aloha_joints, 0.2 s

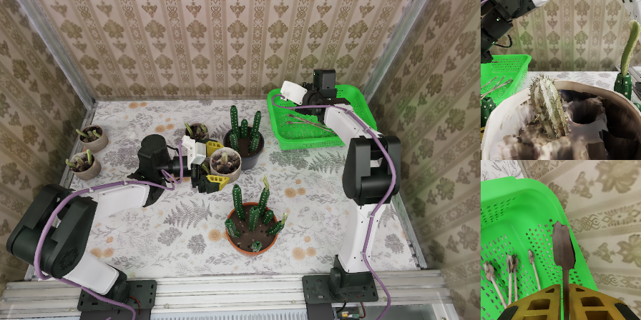R joints 3 122 98 -11 -7 -68, 599 -251 165, 80 16 -58, 60 -34 73, 4. L joints -25 93 41 46 62 6, 287 10 218, 6 -100 -5, -100 -6 -1, 83. Camera -91 -12 840, 54 -3 -84, -3 -100 2
[-0.431, 1.625, 0.717, 0.808, 1.076, 0.103, 0.90, 0.050, 2.122, 1.702, -0.200, -0.123, -1.186, 0.04]

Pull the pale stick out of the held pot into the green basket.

[-0.431, 1.625, 0.717, 0.808, 1.076, 0.103, 0.78, 0.014, 2.250, 1.855, -0.374, -0.103, -1.254, 0.00]
